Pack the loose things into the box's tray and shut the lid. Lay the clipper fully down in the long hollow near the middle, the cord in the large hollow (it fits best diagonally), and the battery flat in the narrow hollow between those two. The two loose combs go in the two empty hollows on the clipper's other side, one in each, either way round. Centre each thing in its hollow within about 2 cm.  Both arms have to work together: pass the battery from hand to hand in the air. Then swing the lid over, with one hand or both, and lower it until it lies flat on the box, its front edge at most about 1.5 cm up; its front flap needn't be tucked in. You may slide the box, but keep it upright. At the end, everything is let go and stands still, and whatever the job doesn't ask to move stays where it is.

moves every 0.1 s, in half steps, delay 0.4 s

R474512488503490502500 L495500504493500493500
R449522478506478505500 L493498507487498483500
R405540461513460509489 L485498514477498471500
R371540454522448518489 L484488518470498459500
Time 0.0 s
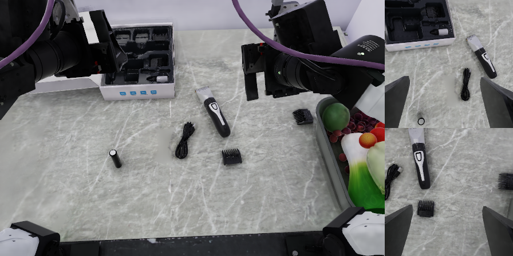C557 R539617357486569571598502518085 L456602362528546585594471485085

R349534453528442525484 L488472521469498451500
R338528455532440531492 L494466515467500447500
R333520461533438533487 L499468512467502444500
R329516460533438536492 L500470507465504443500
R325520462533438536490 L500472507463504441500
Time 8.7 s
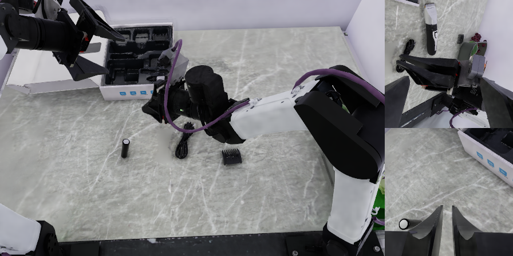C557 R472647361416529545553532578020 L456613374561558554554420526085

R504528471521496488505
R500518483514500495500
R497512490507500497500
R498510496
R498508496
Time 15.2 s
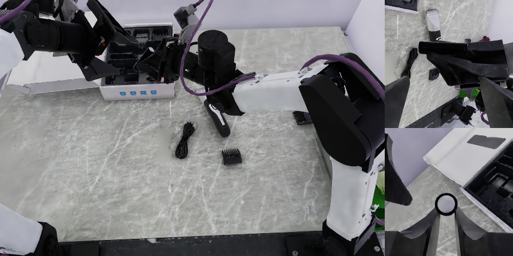C557 R472625381413506550545552572018 L462616376558559557560423519085

R501492498
R500492500
R500494500
hold
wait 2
L519518518
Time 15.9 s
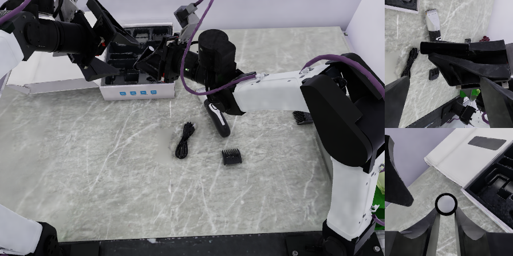C557 R472624381413505550545552573018 L462616376558559557560423519085

L539538535
L549550545
L550560551
L533552546494494501500
L521536540497494500500
L513520529498494499500
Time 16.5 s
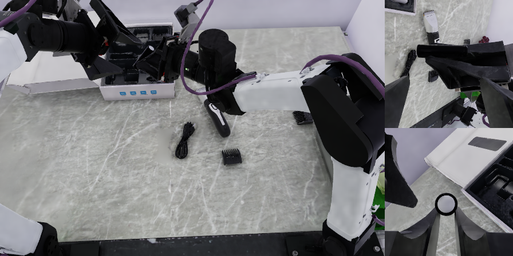C557 R472624381413505550545552573018 L465617378559557557561422516085

L509514521
L507512517
L505512514
L505514511
L505516511494496501500
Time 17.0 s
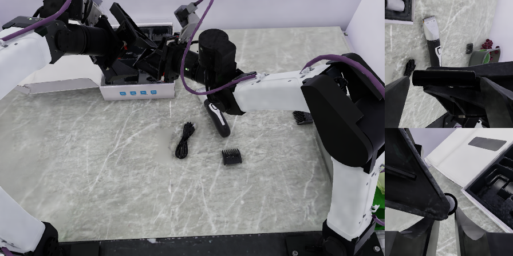C557 R472624381413505550545552573018 L470624383559558556561423517085

L505516511494498501460
L503514510496498499460
L503504507497498500460
R500496500 L498502503497498500460
R500496500 L496502505499498502460
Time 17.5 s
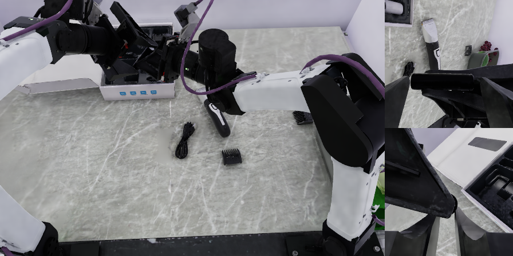C557 R472624381413505550545552573018 L471624384558558557561422517080

R498496499 L498502503499498502460
R498496499 L498502503
R498496499 L496502502
R500496500500500503526 L496502502
R500496500500500503526 L494502501
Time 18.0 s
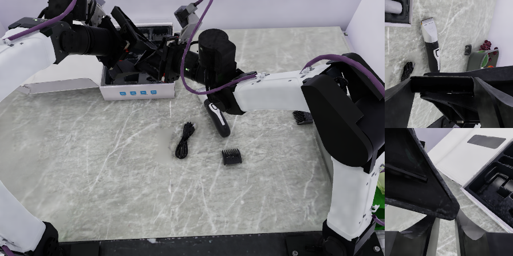C557 R473625381413506550545552572018 L472625384559558556560422517068

R500496500502500501524 L494502501
R500508497 L500490497
R501514498495500496500 L504482495505504496490
R501514498495500496500 L504482495505504496490
R501514498495500496500 L505482496505504496490
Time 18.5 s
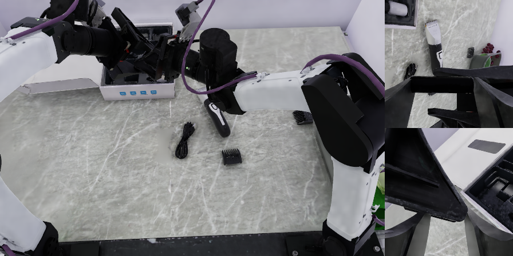C557 R473623381414503550544551573041 L471627385557560556561424520068

R522514486 L505484496505504496490
R544514473 L506484495504504498490
R574518455496502492500 L505484496
R596516446495504489500 L502484497
R617538461491518464505 L485496524505502514490
R629570475486530438505 L468510551506502529490
R633616490477540412510 L441534595509504556490
R643660500469550396507 L412576629507500579490
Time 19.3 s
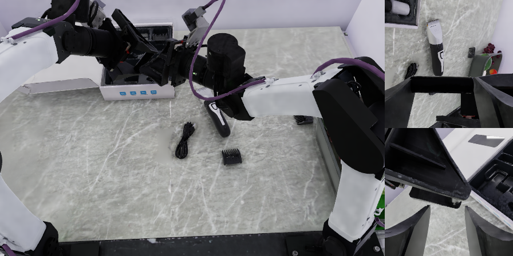C557 R478623376414505550545552572042 L471627385557561556561424521068

R643688504462550391509 L390616642500498596490
R638684503463548394505 L376634637497496606490
R619640499472538413506 L383630618496496601490
R599608500478532428500 L390620601497498596490
R575588495482522443500 L407606574496496581490
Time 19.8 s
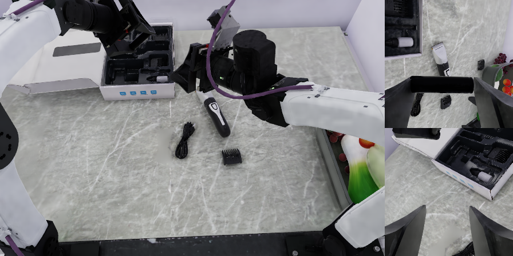C557 R497627372429530564570538560054 L467622400547563561575435510068

R556572494486516455500 L422590557497496569490
R538552495489510467500 L438574534494496553490
R526540494492506477500 L452558522495496541490
R517534497493502483500 L468544514495496528490
R512532497493500485500 L476538505495496521490
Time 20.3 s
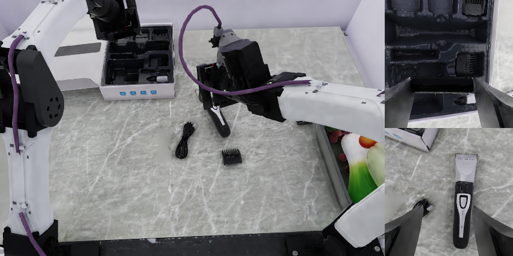C557 R513644374463561570591511540060 L453638423513575564597477507068

R511530495493500485500 L483536503494496515490
R511530495492500487500 L486538499492496514490
R511528495494500488500 L488540499492496511490
R508518496496500492500 L488540499492496511490
R504506498 L491538499493496510490
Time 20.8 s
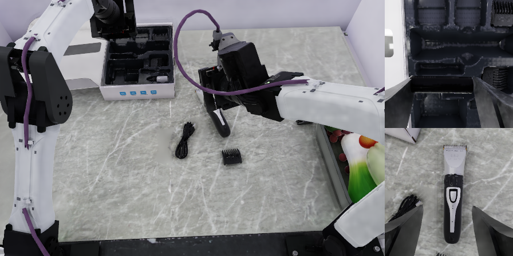C557 R515646374469564570593505537060 L448641427501576565599493507068

L495528496494496508490
L498512496
L500500497
hold
hold
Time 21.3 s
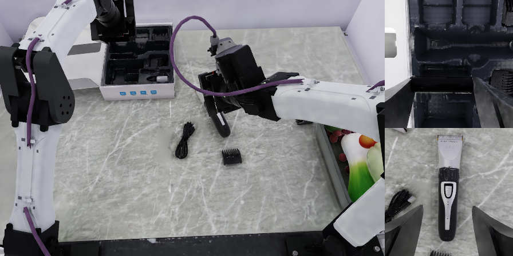C557 R517650373473568568593501537060 L446646427497578563600497508068

hold
R495530511 L498520499500502497490
R492562521 L497544500
R490582527 L497558500
R494588525500502503500 L499550502
R494570518 L503518512511504495490
R493548520505502506500 L504500518514504495490
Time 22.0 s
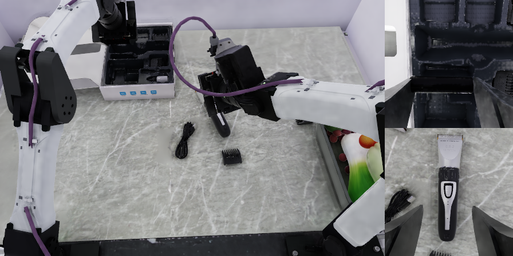C557 R516651373473568568593501537060 L446648426495578562600500509068

R498526516507502507500 L503494512511504495490
R502514511505502506500 L501488508508502496490
R506508505 L502490504505502496490
R508506503 L500490500
R509510501 L500490500502502497514
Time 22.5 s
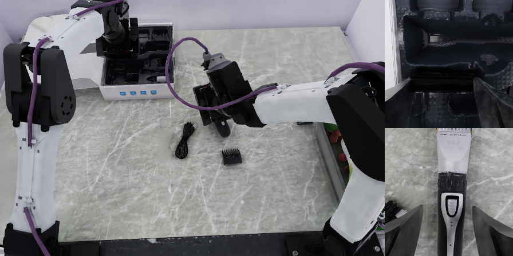C557 R514665377474570566593500537060 L446659426494580560600501508068

R510510500 L500490500502502497509
R510510500 L501490498502502497508
R508508499 L502490497
R501504498 L502490497
L503492500
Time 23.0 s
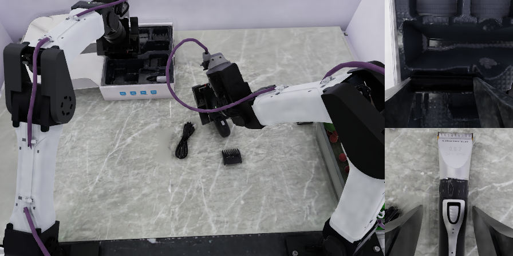C557 R513666378473568568593501537060 L446659427495578562600500508073

L502492501
L500492500
R497502498498498499460 L500456500
R498502496498498499460 L500422500
R500502497498498499460 L521408468500502500500
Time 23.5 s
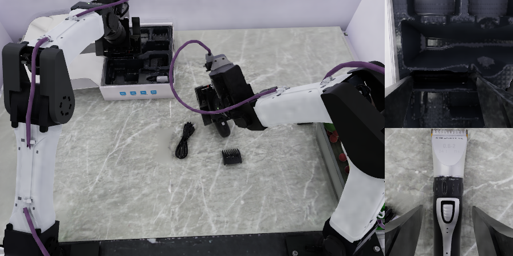C557 R515666378473568569593501536060 L446659426496578562600500507076

R500502497498498499467 L543404440500506500500
R498500499500498500467 L572448387492512501495
R498500499500500500467 L600482355486516502495
R500470497 L614510343484518501492
R501440498 L614520353487516501495
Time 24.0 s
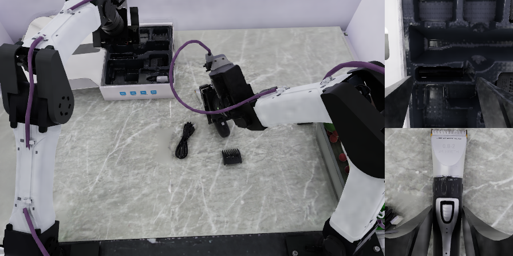C557 R515667378473568568593501536035 L447649426497577564600499507076

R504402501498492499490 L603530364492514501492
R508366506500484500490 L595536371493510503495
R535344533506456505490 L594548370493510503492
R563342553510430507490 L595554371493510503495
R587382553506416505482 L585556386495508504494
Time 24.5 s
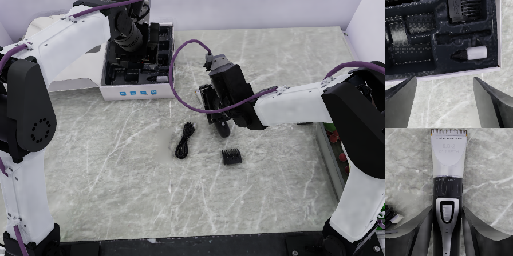C557 R515666377473570567593501536035 L466643397506582557600499491067

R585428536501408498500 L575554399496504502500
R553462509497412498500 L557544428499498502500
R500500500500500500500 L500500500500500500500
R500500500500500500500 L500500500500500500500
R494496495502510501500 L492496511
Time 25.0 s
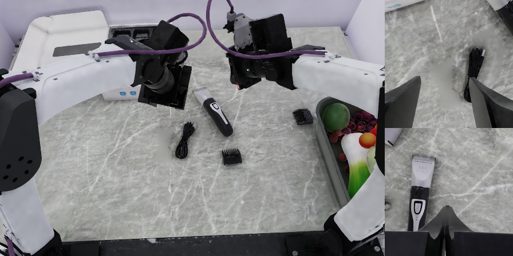C557 R528643388457567561583502556000 L486650369513585550597499477058

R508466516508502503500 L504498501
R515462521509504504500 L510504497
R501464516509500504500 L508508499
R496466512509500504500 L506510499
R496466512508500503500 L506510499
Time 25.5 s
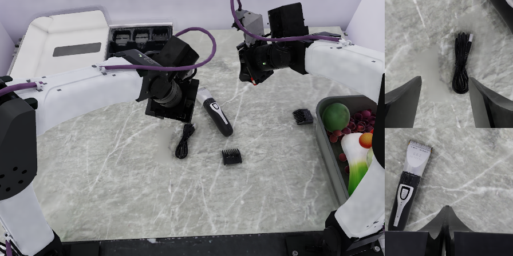C557 R533645389450570552574503567000 L489652363515586549597497475057

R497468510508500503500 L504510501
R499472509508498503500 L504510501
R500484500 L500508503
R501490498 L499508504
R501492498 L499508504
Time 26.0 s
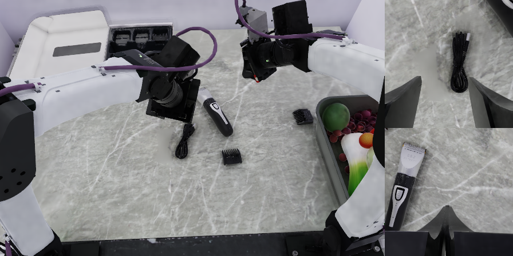C557 R534643391451569554575502566000 L490652363516586549597497474057

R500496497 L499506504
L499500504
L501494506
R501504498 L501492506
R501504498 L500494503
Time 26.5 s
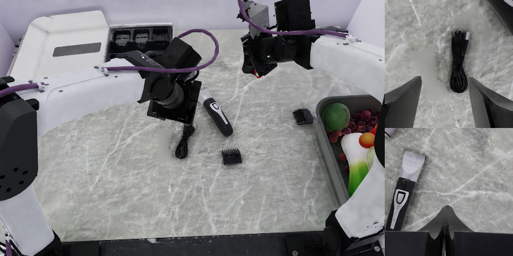C557 R533640391449567555574501567000 L490653363515586548597498474057

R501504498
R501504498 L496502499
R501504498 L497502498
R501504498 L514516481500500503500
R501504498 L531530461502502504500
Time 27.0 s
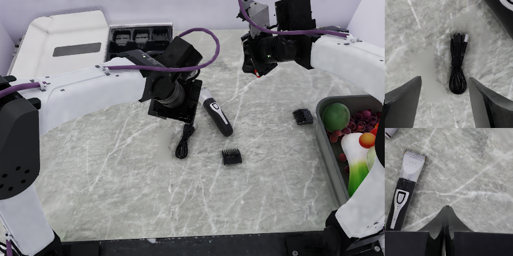C557 R533639391449566555574501567000 L491653363515586549597498474057

R501504498 L530558462
R501504498 L518586471
R501504498 L497600488
R501504498 L490594500499494502500
L494570505
L497550508504496495500
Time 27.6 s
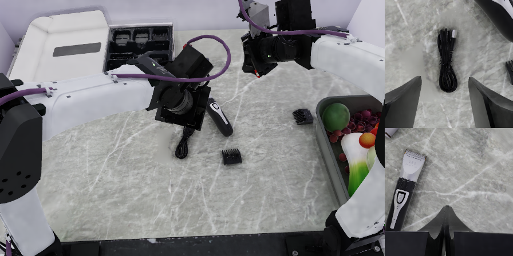C557 R533640391449566555574501567000 L496655359516585550596499471057

L496538505504496495500
L493534503
L490532500
L490532497
L488528496
